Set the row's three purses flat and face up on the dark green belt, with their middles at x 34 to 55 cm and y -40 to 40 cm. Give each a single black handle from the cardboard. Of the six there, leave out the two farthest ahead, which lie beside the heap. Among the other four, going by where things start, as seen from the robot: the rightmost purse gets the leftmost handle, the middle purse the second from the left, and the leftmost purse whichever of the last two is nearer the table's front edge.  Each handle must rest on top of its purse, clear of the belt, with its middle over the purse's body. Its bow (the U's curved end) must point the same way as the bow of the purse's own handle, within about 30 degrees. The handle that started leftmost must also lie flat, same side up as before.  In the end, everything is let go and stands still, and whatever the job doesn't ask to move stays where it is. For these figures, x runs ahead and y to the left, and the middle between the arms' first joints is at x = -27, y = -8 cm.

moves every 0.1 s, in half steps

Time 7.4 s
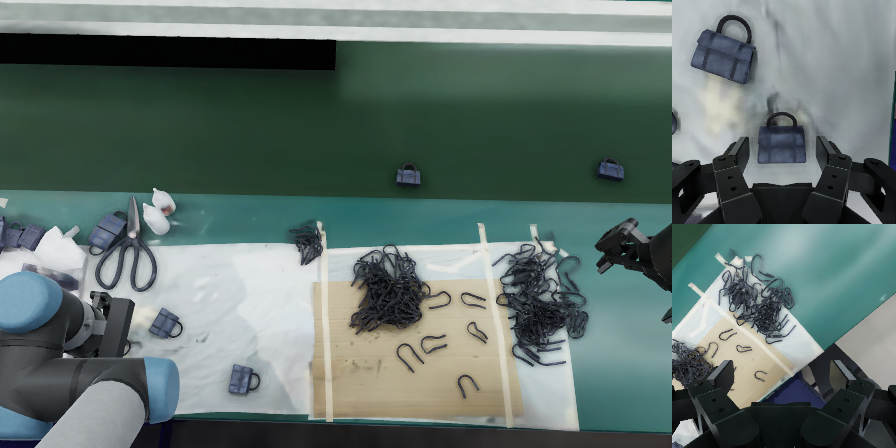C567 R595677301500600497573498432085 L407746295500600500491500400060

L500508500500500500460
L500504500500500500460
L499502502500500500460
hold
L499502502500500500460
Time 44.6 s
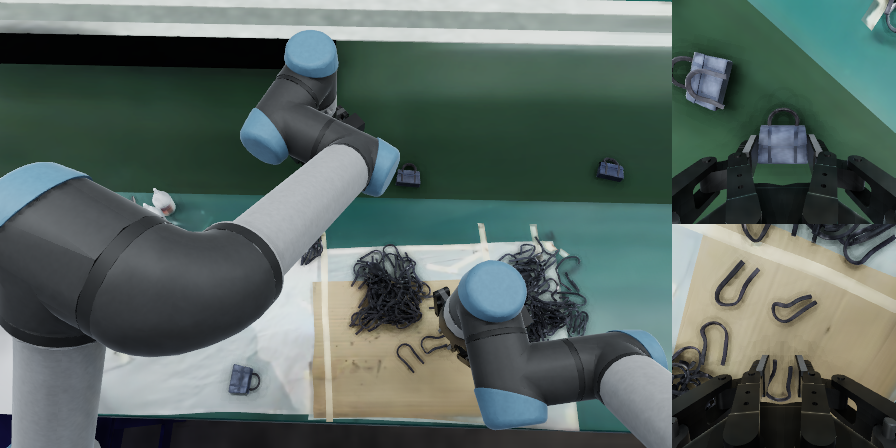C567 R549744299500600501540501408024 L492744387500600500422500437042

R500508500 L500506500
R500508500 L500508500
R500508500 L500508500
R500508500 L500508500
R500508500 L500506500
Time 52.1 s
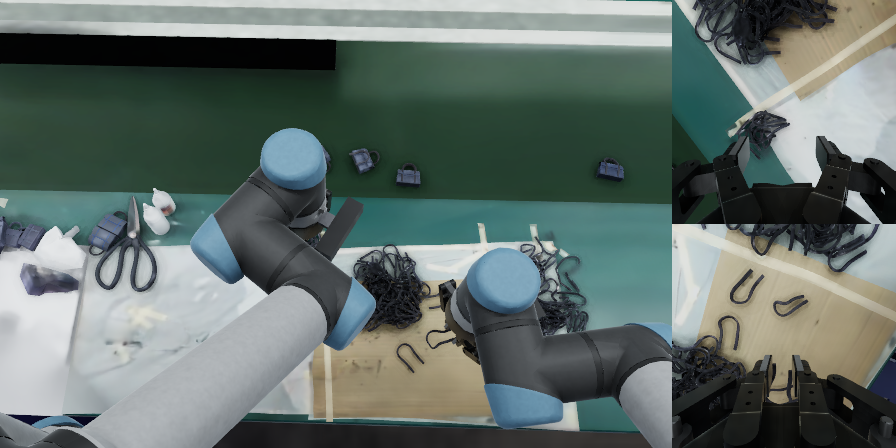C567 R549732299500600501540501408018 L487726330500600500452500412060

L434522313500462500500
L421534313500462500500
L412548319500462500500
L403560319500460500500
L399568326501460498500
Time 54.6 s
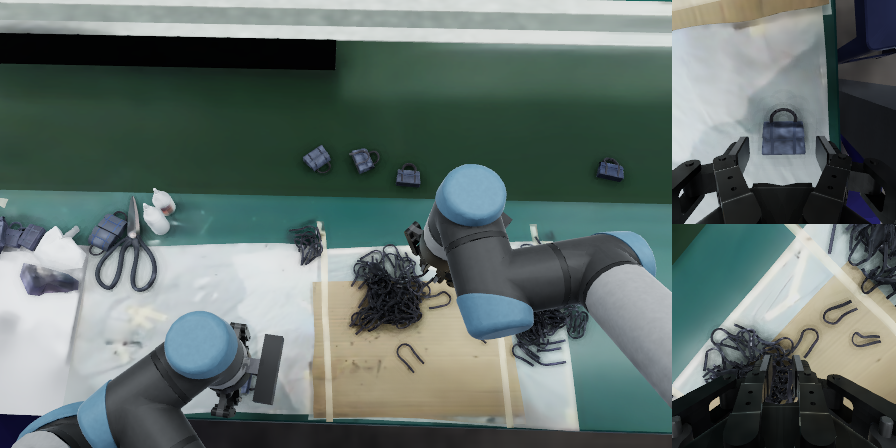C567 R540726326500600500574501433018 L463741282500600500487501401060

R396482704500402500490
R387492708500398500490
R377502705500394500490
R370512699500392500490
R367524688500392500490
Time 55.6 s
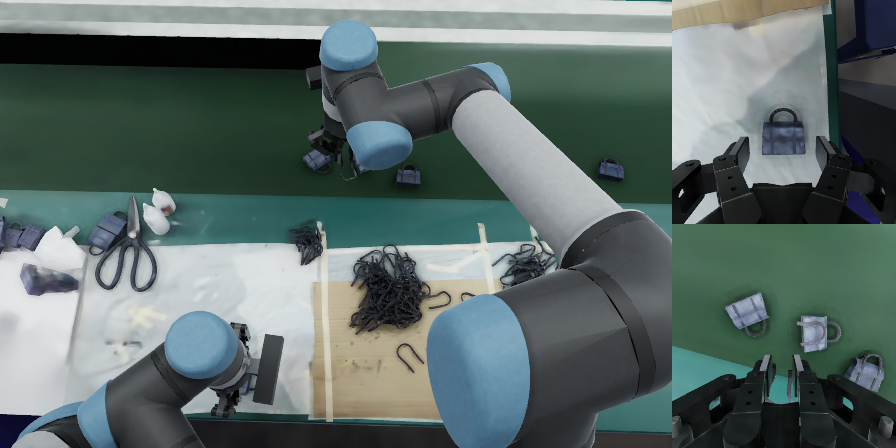C567 R503731380499600500595501532018 L463741282500600500487500401060

R398550589500426500490
R413546570500438500490
R430540554500450500490
R448530538500464500490
R467520522498476499490
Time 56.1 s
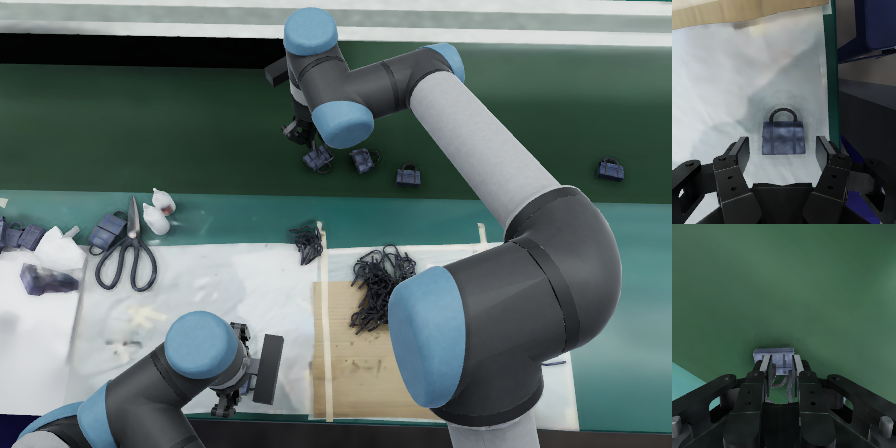C567 R492737390500600500582500558018 L463741282500600500487500401060

R480512513498486499490
R490506506498492499490
R495504503
hold
hold
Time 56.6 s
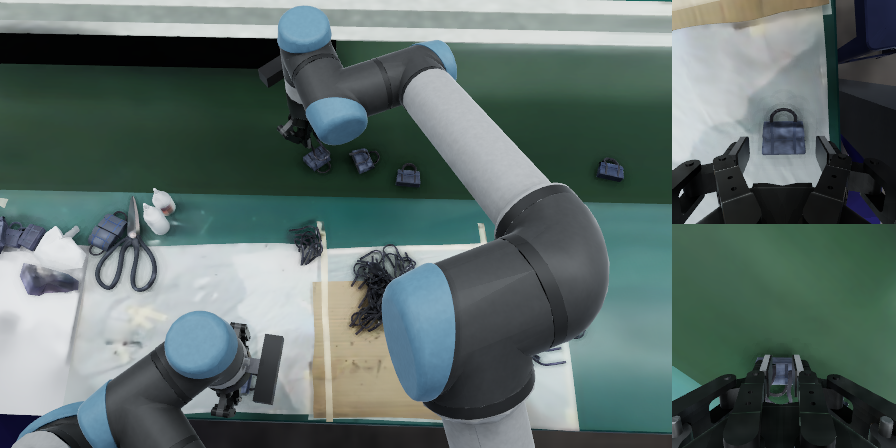C567 R490738392500600499578501563018 L463741282500600500487500401060

hold
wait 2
R499506504 L498510499
R500514508 L497520497
R500518508 L497526497
R500520508 L497532497
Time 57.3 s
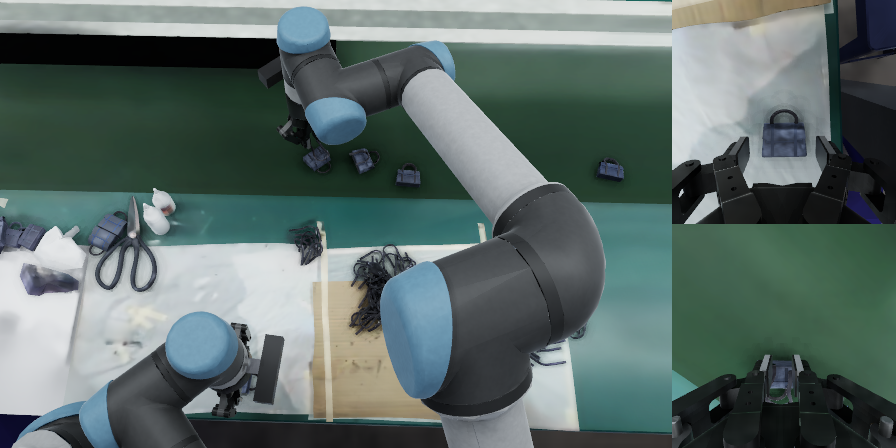C567 R489739392500600499578501563018 L463742282500600501487501401060

R500518506 L497530497
R501514504 L497526497
R501510504 L497520497
R503508503 L497516497
R503506503502502501514 L497512497500500500460
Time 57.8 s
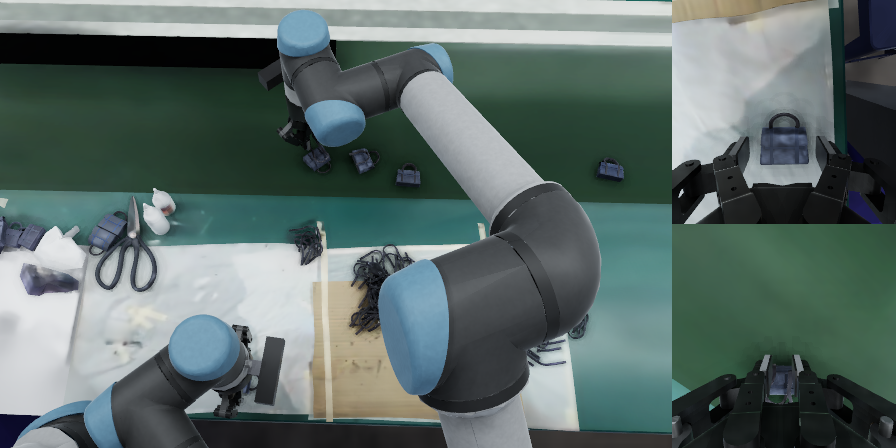C567 R489741393500600499578501563018 L463745282500600501487501401060

R503504503502502501507 L497508497500500500460
R504502501502502501507 L497506497500500500460
R504502501500500500507 L497504497
L497504497499500502460
L497504497499500502460
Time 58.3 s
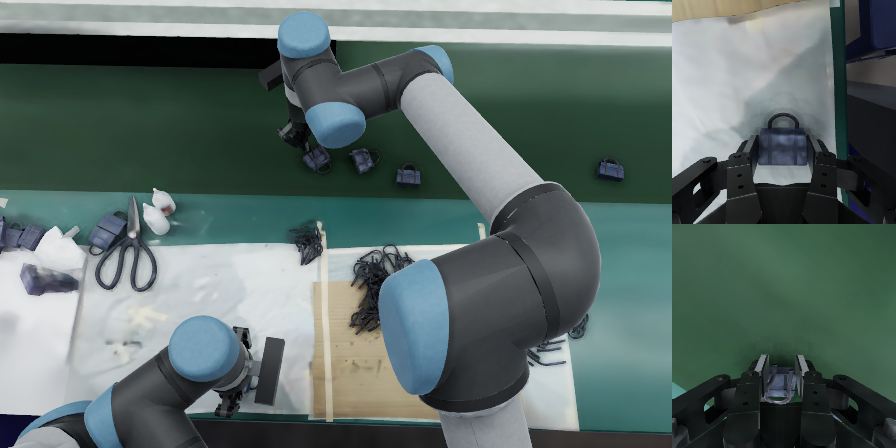C567 R489742393500600499578501563025 L463746282501600501487501401042

L497504497499500502460
L497504497499500502460
L497504497
L497502497
L497502497
L497502497
L497502497
L497502497
L497502497
R498498501 L497502497
R498496501 L497502497
R498484501 L497488497
R498472499 L497476497
R498456499 L497458497
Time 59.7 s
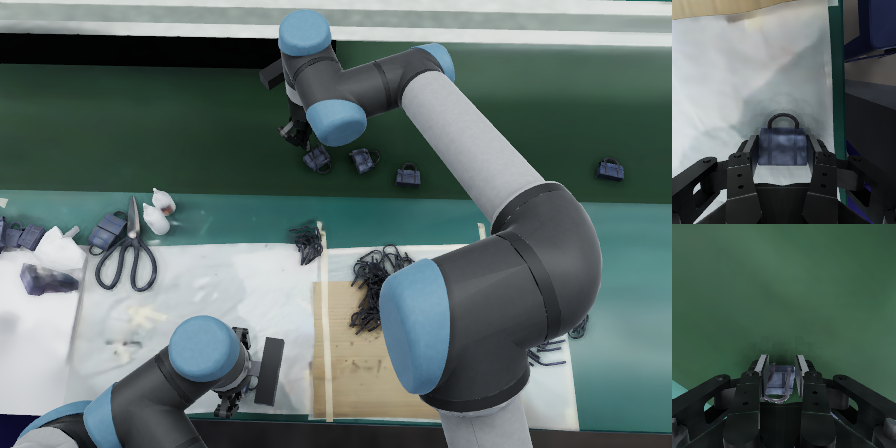C567 R490741393500600499578501563025 L462745282500600500487500401042

R498442499 L499444498
R498438499502500501517 L500442500
R498440499502500501517 L500444500
R498452501502500501517 L502454501
R498462501502500501517 L502464501
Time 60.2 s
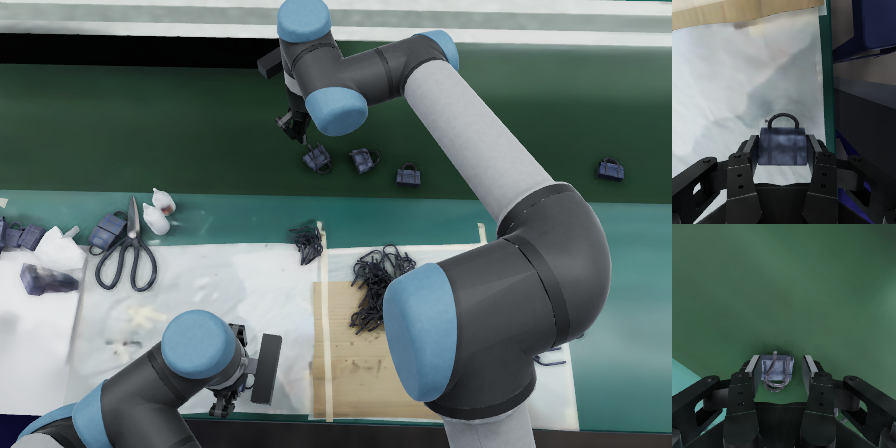C567 R490733393500600499578501563040 L462738281500600500487500401042

R498474501 L502476501
R498482499 L501484502
R498488499 L501490502
R498490499 L503494503
R498492499 L501496502
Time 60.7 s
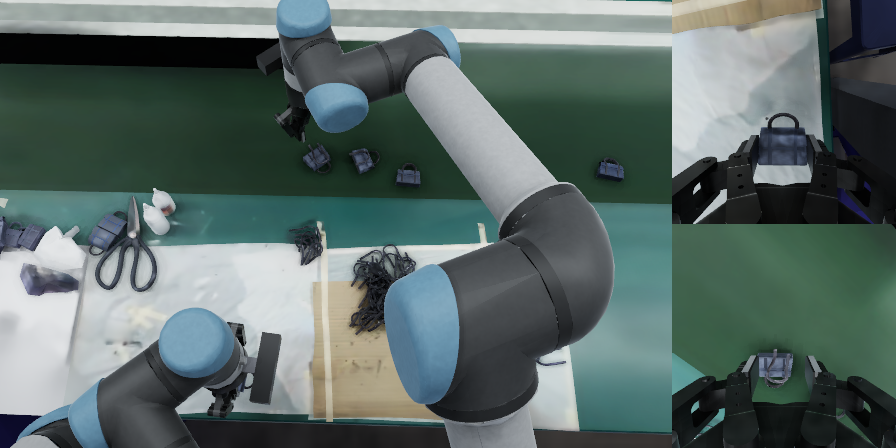C567 R490731393500600499578501563042 L462736281500600500487500401042

R498494499 L501496502
R498496499 L501496502
R500496500
hold
hold
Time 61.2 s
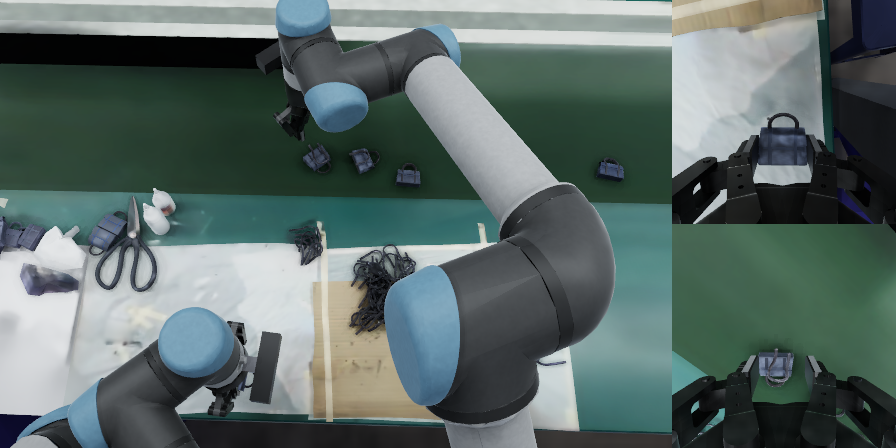C567 R489730393499600500578501563042 L462735282500600501487501401042

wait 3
R503502497
R507498488
R514490473
R525482453
R536476429
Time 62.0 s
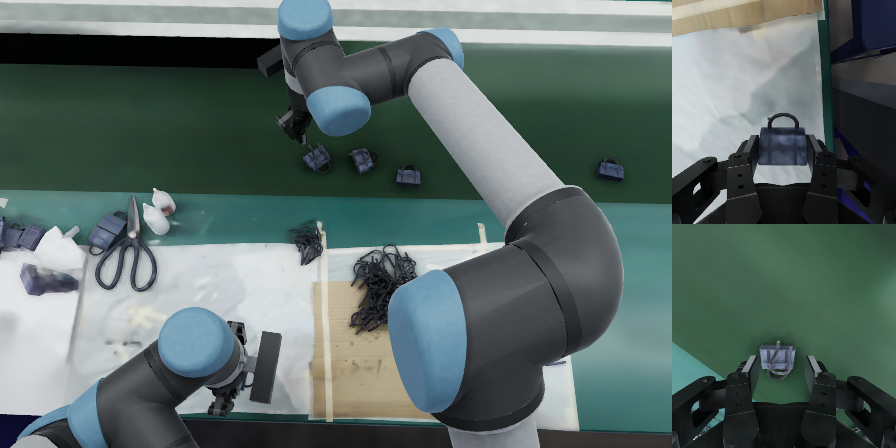C567 R491729390500600500578500563042 L462735282500600501487501401042

R548470405
R561468382
R571470359
R579472337
R586478316
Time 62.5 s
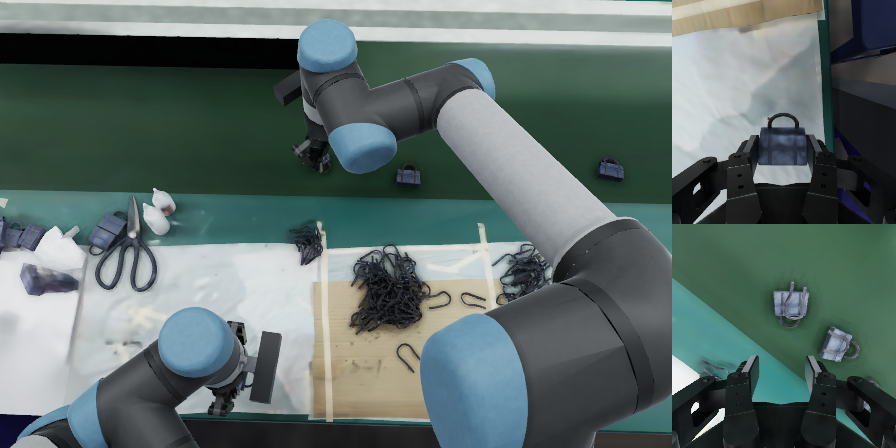C567 R499725372500600500578500563042 L462735282500600501487501401042

R593486297
R599494282
R603504269
R605516263
R580516316
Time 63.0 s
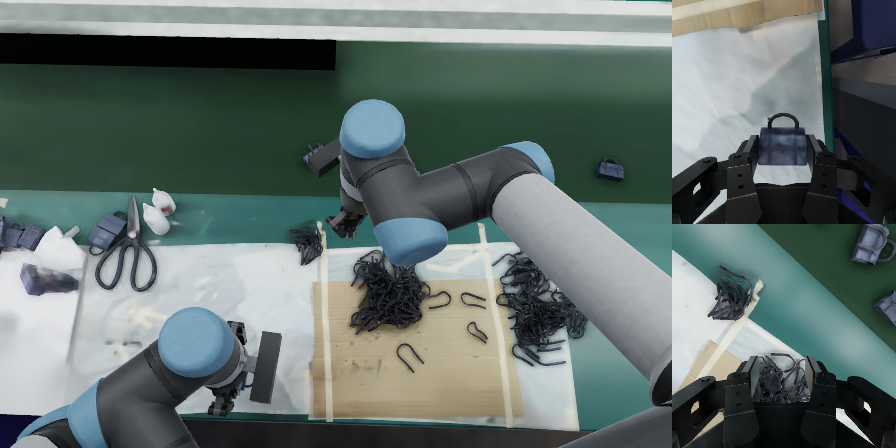C567 R514723339500600500578500563042 L462735282500600501487501401042

R577524318
R577530318
R580538310
R580542308
R576546317
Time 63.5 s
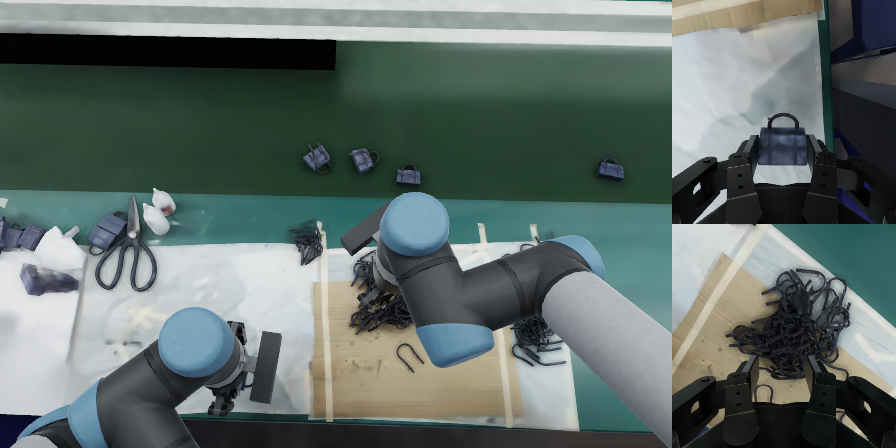C567 R525728311500600500578500563042 L462735282500600501487501401042

R566544339
R554538367
R538530403
R525520438
R516512465
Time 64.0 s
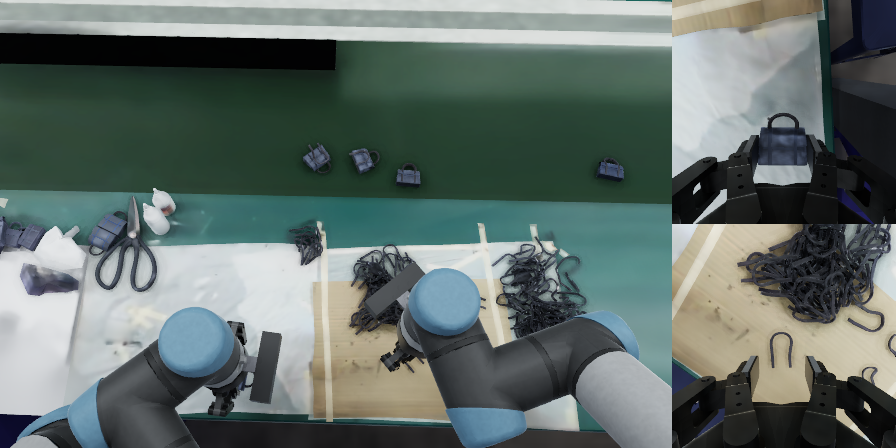C567 R533733293500600500578500563042 L462735282500600501487501401042

R508508484
R504504493
R503504497
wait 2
L505496505500496500490
L516482525500488500490
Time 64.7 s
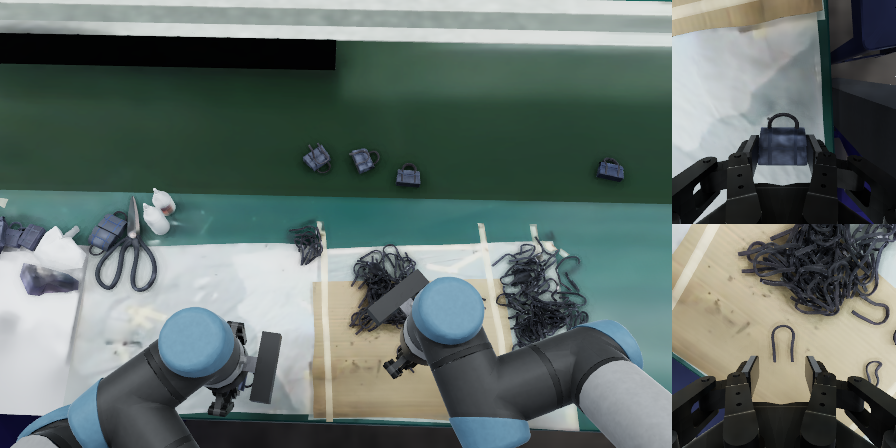C567 R533733291500600500578500563042 L462735282500600501487501401042

L535464557500476500490
L556444600501460498490
L574432648501444498490
L586428697501430498490
L588438745501418498490
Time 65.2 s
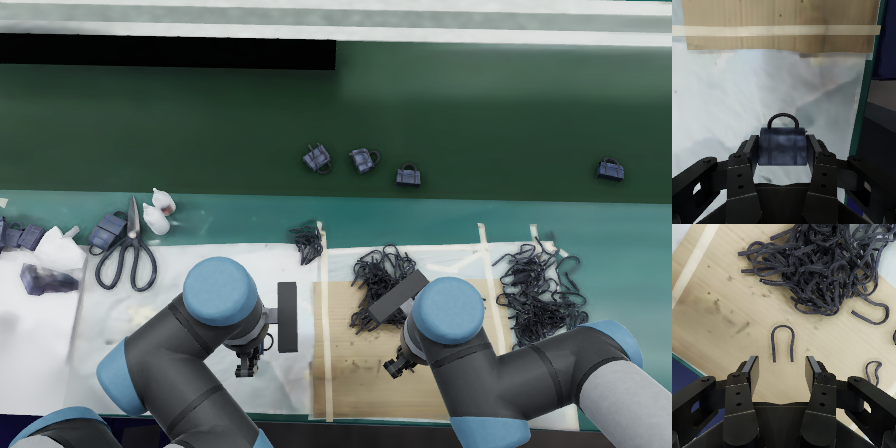C567 R534733291500600500578500563042 L471727297500600500509500400042

L568456702500434500490
L558474733500428500490
L543496758500422500490
L529502710500438500490
L513524739502430501490
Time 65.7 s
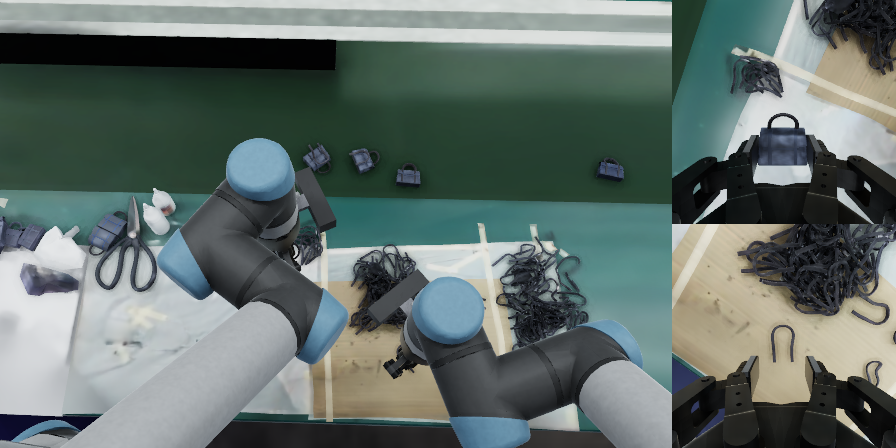C567 R534734291500600500578500563042 L479724332500600500546500411042

L492546757502426501490
L489542706502442501490
L470560720502438501490
L455574716502438499490
L444586711501438498490
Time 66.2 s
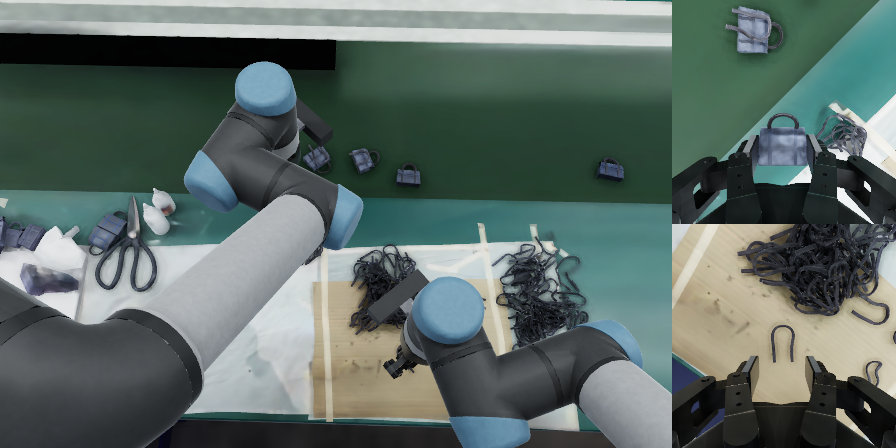C567 R534734291500600500578500563042 L477731364499600500572501431042

L439586689501444498490
L446570647500456500490
L462548597500470500490
L476528558502482501490
L487514532502490501490
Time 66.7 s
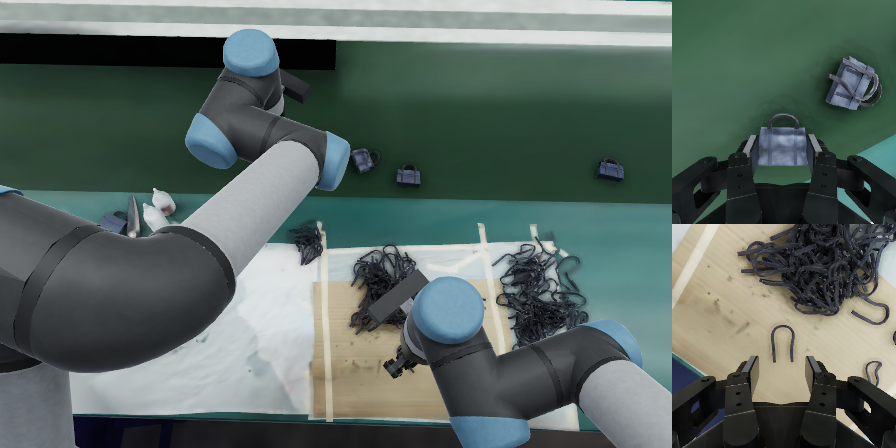C567 R534733291500600500578500563042 L471741384500600500585500447042

L493506517
L495502511
L498500508
L498498506
L499498504
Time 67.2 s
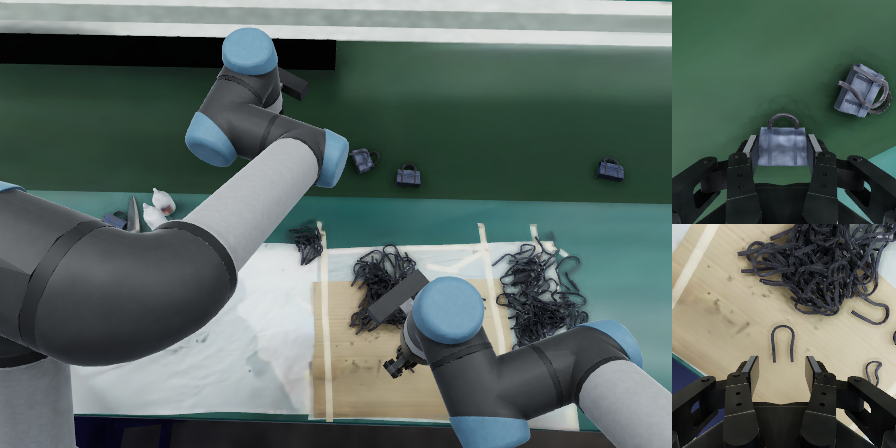C567 R534733291500600500578500563042 L470742386499600501586501449042

hold
hold
hold
hold
R500506500500502500490
R500514500500500500490 L500502500
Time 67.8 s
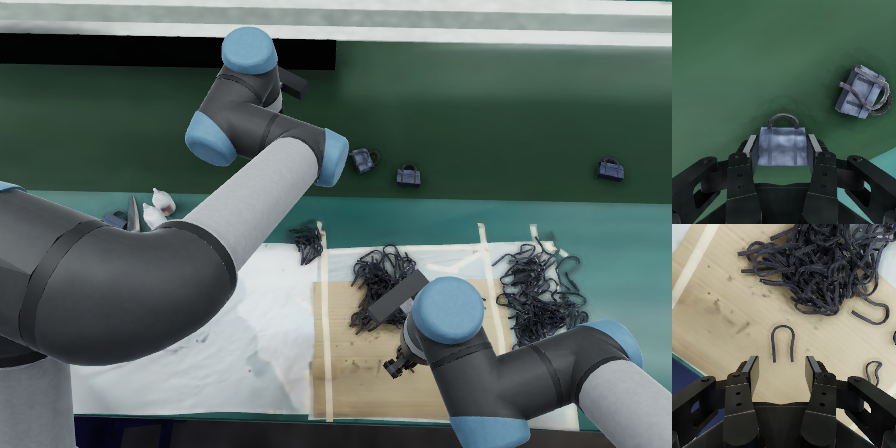C567 R533734291500600500578500563042 L470742386499600501586501449042

R500520500500500500490 L500504500
R500526500 L500504500
R500528500 L500506500
R500530500 L501506498
R501530498 L501506498
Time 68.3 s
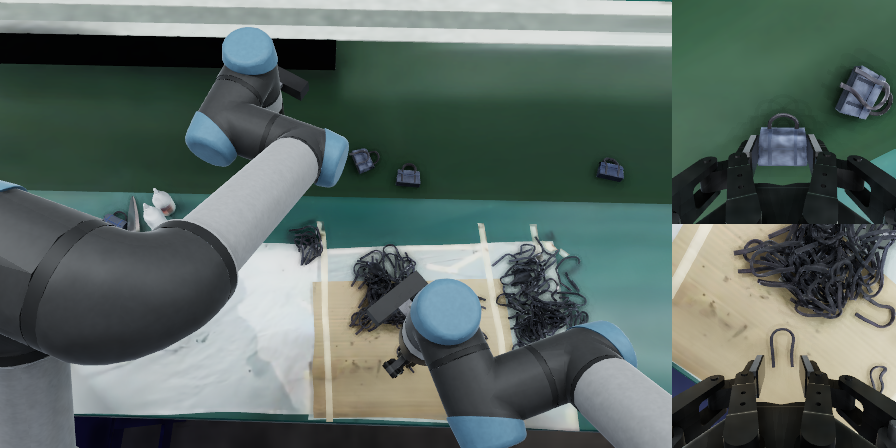C567 R533737291499600500578500563032 L470742386499600501586501449042

R501530498 L501506498
R501524498 L501506498
R502524499 L499506498
R502522499 L499506498
R502520499 L499506498
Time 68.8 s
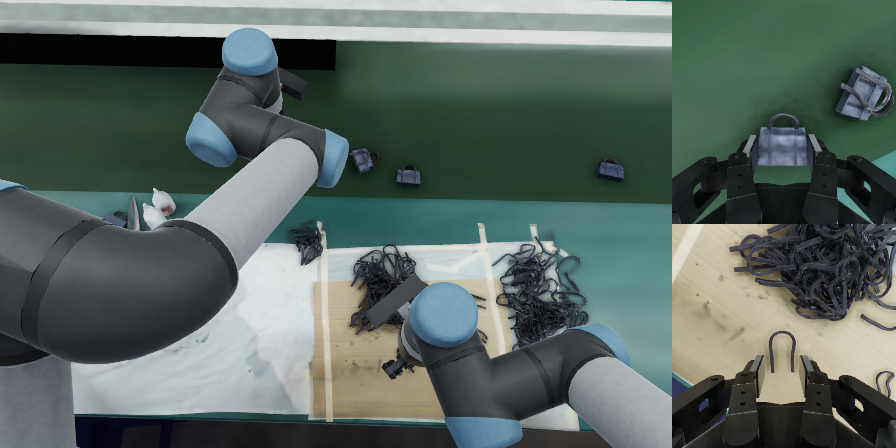C567 R533740291499600500578500563032 L470743386499600501586501449042

R502516499 L499504498
R502516499 L501504498
R502516499
R502516499
R502514499 L500502500
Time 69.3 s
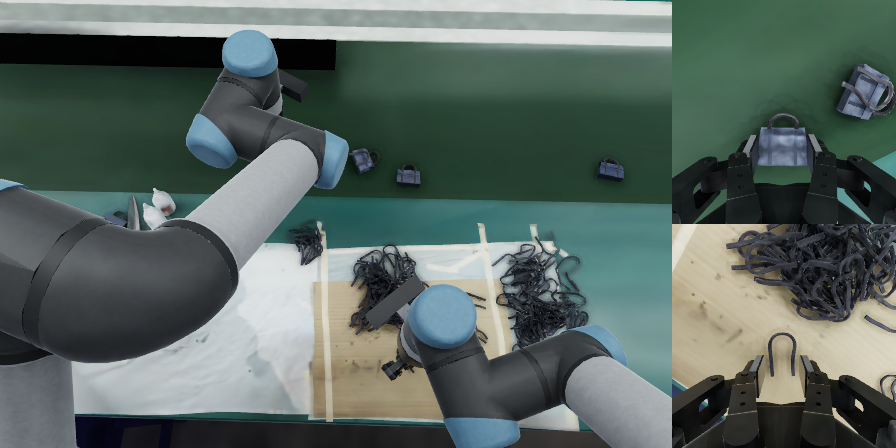C567 R533742291499600500578500563032 L470743386499600501586501449042

R502514499
R502512499 L500502500
R502510499 L500504500
R502510499 L500506500
R502510499 L500506500
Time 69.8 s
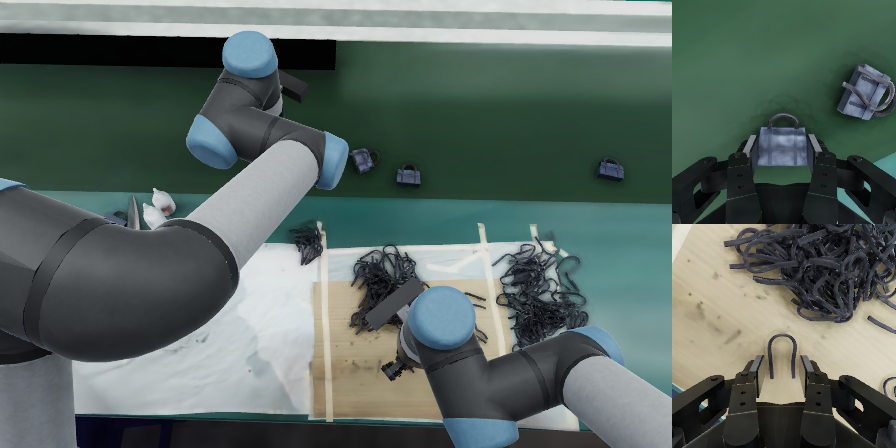C567 R533744291499600500578500563032 L470744386499600501586501449042

R502508499 L500506500
R502508499 L500506500
R502508499 L500508500
R502508499 L500508500
R502508499 L500508500
